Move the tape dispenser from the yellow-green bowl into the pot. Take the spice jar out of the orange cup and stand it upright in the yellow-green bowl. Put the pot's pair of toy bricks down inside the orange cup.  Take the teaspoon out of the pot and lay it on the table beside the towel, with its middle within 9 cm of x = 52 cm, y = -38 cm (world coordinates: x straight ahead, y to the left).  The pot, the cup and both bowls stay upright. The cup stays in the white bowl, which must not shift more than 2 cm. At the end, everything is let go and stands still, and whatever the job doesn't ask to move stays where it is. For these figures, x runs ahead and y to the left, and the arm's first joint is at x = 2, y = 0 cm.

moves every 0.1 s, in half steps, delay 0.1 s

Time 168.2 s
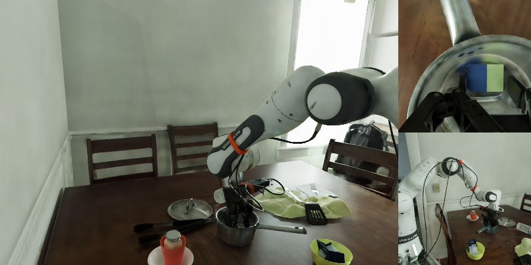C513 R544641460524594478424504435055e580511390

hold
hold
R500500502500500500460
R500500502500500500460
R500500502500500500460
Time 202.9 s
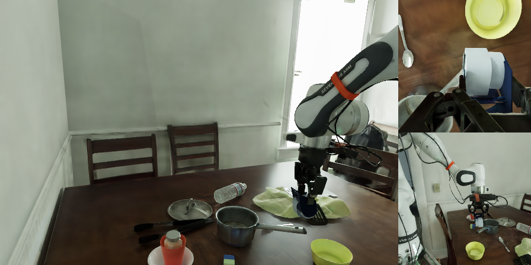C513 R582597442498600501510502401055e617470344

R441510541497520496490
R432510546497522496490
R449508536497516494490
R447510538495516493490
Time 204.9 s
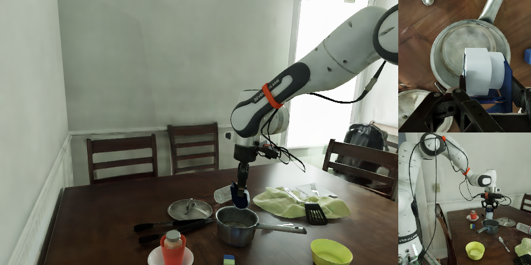C513 R539604463496600500480499402055e600484375

R506520515499506492490
R506518515501506492490
R506516517501504492490
R506516517501504492490
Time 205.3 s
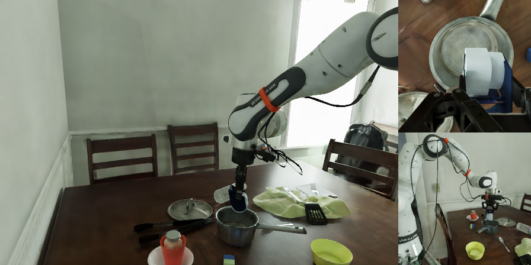C513 R538607464497600499479498402055e599486377

R506512515503504492490
R510508513503504492490
R512504514503504492490
R512502514503504492490
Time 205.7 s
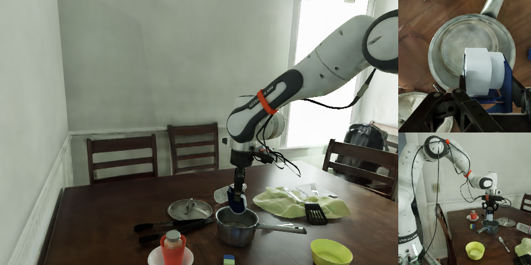C513 R537608464497600498480497402055e598487378

R514500514503504492490
R515502512503504492490
R513502510503504492490
R509502505
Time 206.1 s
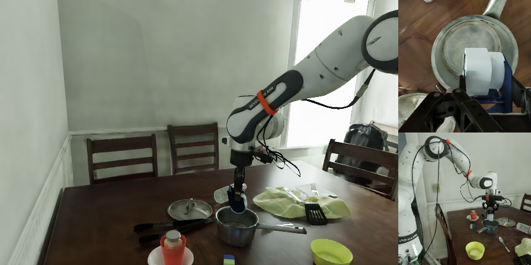C513 R538608466499600500478499402055e598487378

R508500503
hold
hold
R500498496
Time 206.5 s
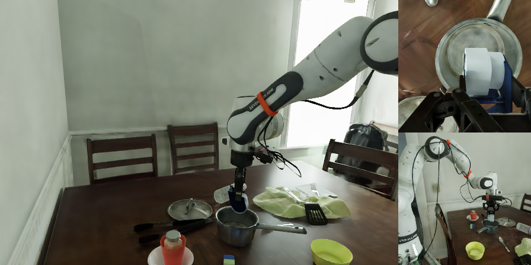C513 R539609466500600500477500403055e598487378

hold
hold
hold
hold
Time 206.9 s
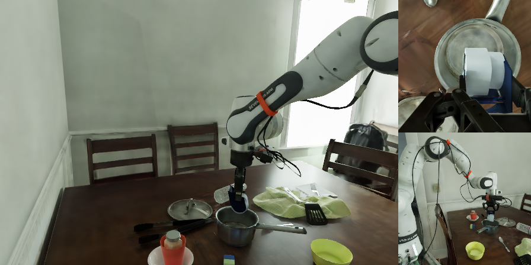C513 R539610466501600499477500403055e597488380

hold
R500528500
R500556502498500502490
R498582502
R497592506
R493588507
R493574509
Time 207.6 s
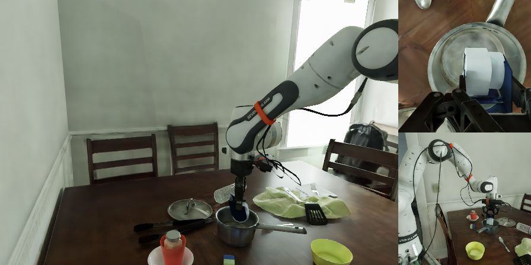C513 R540622465501600497477497403055e596492383

R493546509506500503490
R493534511506500503490
R493526511506500503490
R491526509505500505490
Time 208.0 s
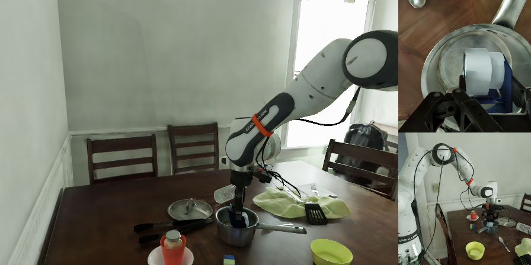C513 R540627465502600497477498403055e594495385

R493526509505500505490
R493528507505500505490
R495526507
R495526507
